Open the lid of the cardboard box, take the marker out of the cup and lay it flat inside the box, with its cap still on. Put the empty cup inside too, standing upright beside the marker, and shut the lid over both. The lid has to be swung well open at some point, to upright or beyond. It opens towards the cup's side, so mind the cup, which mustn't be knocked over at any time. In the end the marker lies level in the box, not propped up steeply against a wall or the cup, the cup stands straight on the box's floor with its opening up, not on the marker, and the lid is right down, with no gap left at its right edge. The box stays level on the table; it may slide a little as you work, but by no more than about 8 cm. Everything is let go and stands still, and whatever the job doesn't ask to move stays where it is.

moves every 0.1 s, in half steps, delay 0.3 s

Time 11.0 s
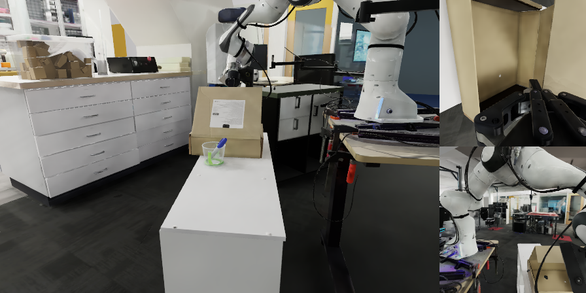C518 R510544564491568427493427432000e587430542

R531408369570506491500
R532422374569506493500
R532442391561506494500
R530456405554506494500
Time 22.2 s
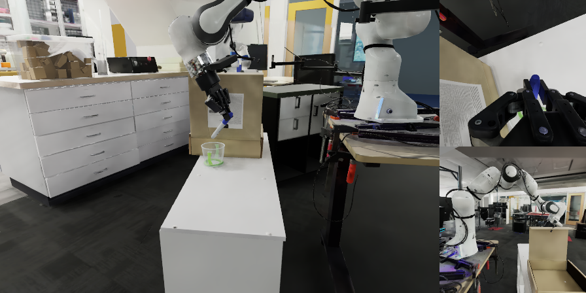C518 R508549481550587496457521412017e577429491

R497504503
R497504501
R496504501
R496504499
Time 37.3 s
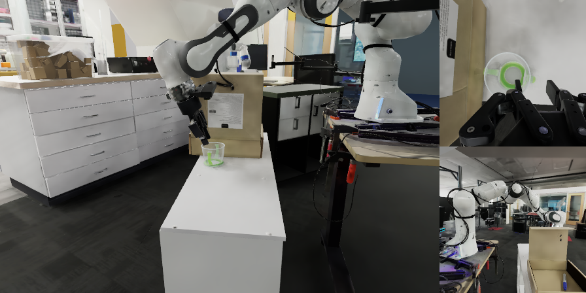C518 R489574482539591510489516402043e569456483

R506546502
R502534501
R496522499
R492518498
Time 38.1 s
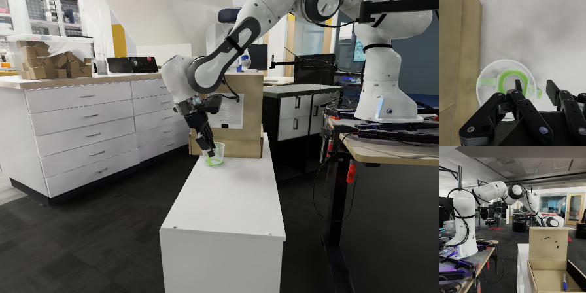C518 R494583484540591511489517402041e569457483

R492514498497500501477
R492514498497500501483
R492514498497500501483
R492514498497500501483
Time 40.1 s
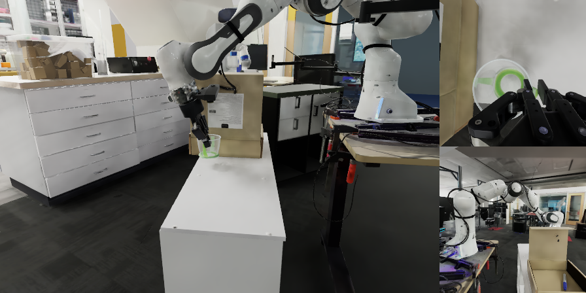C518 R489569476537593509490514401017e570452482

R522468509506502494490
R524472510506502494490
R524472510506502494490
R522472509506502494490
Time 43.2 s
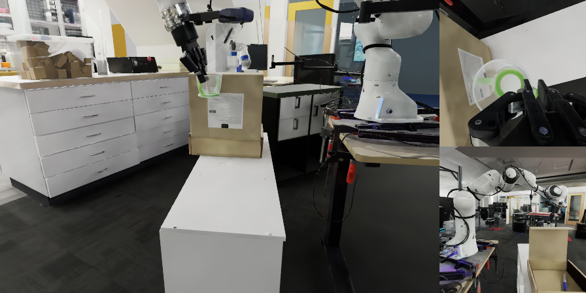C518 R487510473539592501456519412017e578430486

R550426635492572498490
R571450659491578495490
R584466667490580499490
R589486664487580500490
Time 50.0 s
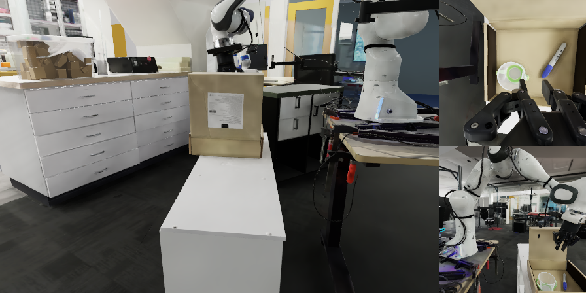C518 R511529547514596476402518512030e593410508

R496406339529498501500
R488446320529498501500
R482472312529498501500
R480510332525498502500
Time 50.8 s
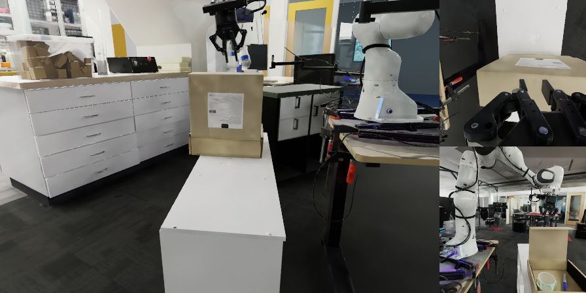C518 R510504501516599497402517515030e611397499

R488594551506500506500
R495562582502500507500
R499534602498498508500
R503518623493496508500
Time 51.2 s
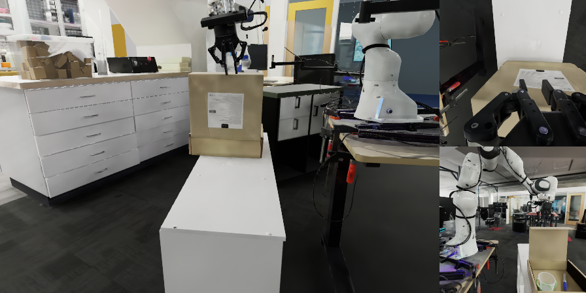C518 R510517498517599503403516516030e608399495

R506514634492494512500
R511526644489494513500
R516540650487496515500
R518560648486496517500
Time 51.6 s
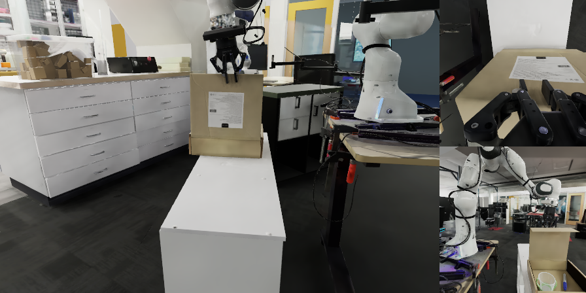C518 R511523516516599503403515517030e605400498

R516580648486496517500
R511606638489494515500
R508628628491494514500
R501646609491494514500
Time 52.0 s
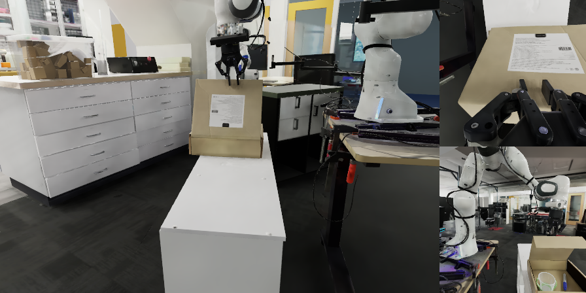C518 R515529539510599496402511517030e603402504

R497658596494494513500
R491654575494494511500
R483644562494494511500
R475622545496496511500
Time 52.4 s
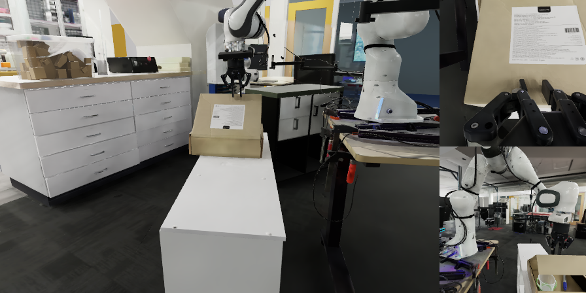C518 R520547556504599490402506517030e594408510

R473604533496496511500
R471582524497496510500
R471566518497496510500
R472548514499496508500
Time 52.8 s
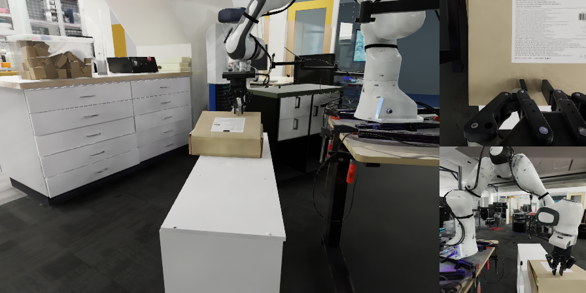C518 R521566563502599487401504516030e584418515

R475536513499496508500
R476524511499496508500
R478516510500496506500
R478512510502498507500
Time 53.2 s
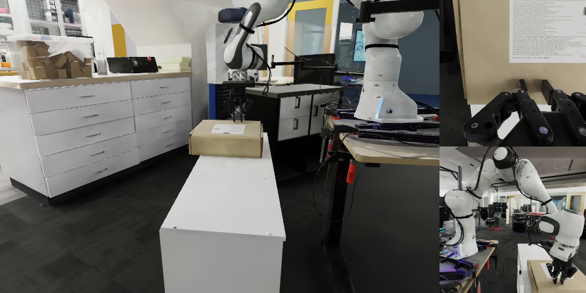C518 R521573564501599486401504516030e581424518

R481512509502498507500
R481512509500498506500
R483512507500498506500
R485510508
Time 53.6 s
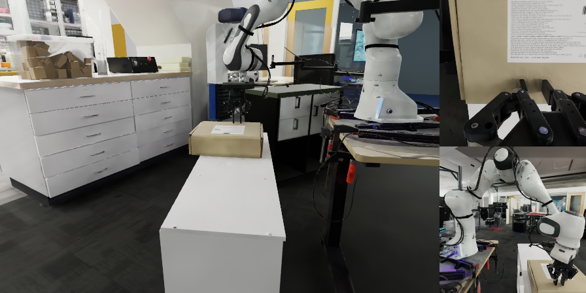C518 R520574565501599486401503516030e580425519

R491508508
R494504505
hold
hold
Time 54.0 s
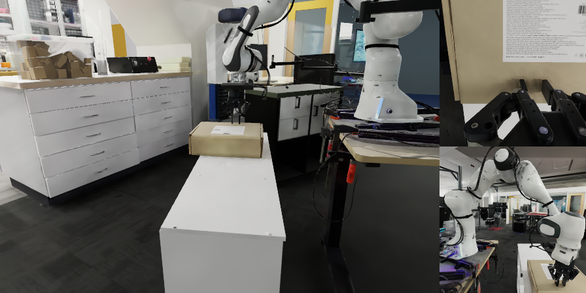C518 R518575566499599486401501515030e579426520

hold
hold
hold
R501490498500500500540
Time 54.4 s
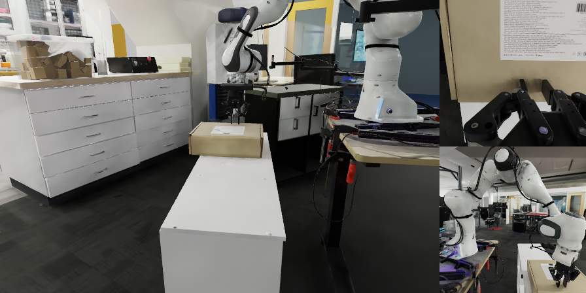C518 R518575566498599486401500515030e579426520

R501480498500500500540
R501448498500500500540
R503416497500500500540
R508376496501500498538
R515348492499500496530
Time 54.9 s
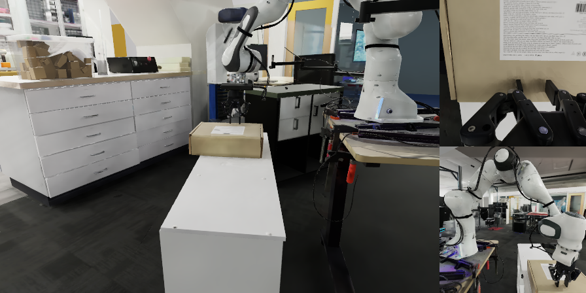C518 R517575566498599486401500515049e580425520

R526342485498500493521
R534348479498502493513
R538382479498504493500
R543412478498504493500
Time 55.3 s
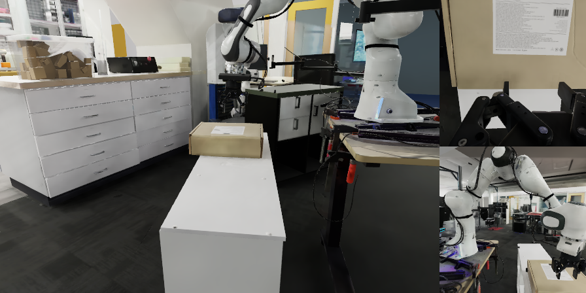C518 R513559568495599487401497513083e585419518

R542448480499504491500
R541472482499502491500
R538484485499502489500
R536488486499502489500
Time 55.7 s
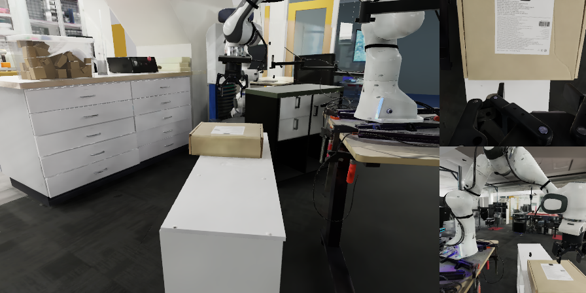C518 R513545568494599486401496513087e592411516

R533486487501502492500
R531486489501502492500
R527486488500502494500
R518486489
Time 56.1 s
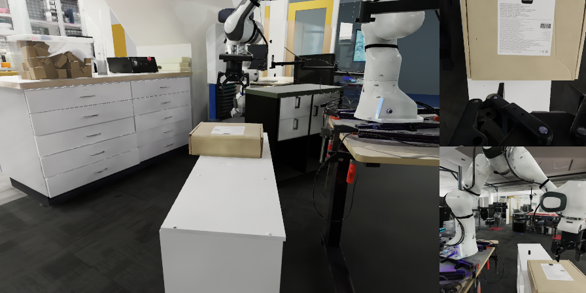C518 R514544567496599486401497513087e593410516

R511490493
R505494497
hold
R499502504
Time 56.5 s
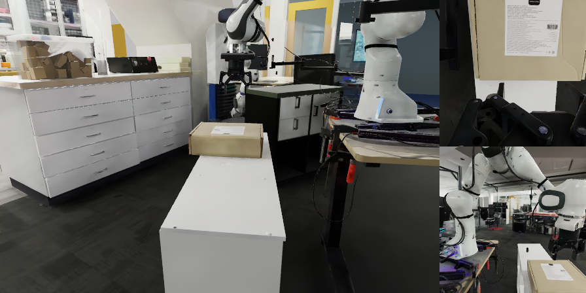C518 R518542565498599486401500514087e595408515

R497504503
R497504503
R497504503
R495504503
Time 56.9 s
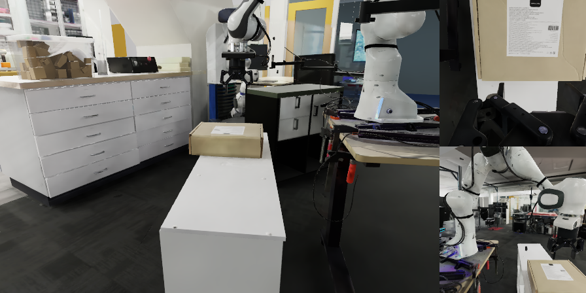C518 R518542565498599486401500514087e595407515

R495504503
R495504503
R497504503
R495504503
R495504503
R495504503
R495504503
R495504503
R495502503
R495500503
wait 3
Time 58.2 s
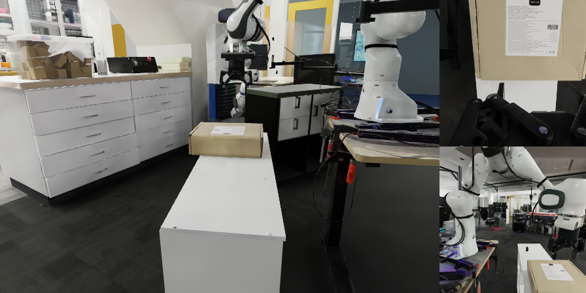C518 R518543566498599486401500514087e595408515

done
